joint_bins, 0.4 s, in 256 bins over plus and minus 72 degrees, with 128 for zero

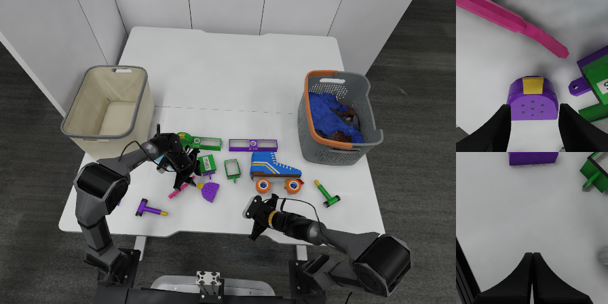R joints 41 78 -16 -39 -3 18, 188 -121 74, 39 45 -81, 86 -48 15, 0. L joints -23 110 -70 -25 54 -82, 301 93 84, -10 -33 -94, 95 -31 1, 40. Camera -98 -29 973, 51 1 -86, 5 -100 2

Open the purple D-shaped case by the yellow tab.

128 128 128 128 128 128 0 126 136 133 123 116 134 103
